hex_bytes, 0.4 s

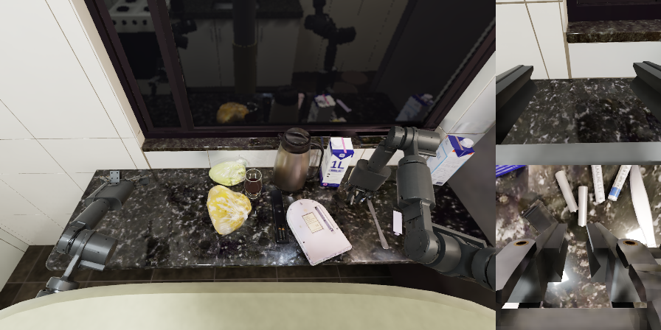R 395 746 500, 5 99 12, 91 0 -41, 17. L -405 633 533, -3 40 92, 100 0 3, 78. Base. Camera 803, 0 75 67, 100 0 0

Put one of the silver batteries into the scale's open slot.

7FE80682E8027FE803C597C8801819800800800000800800800
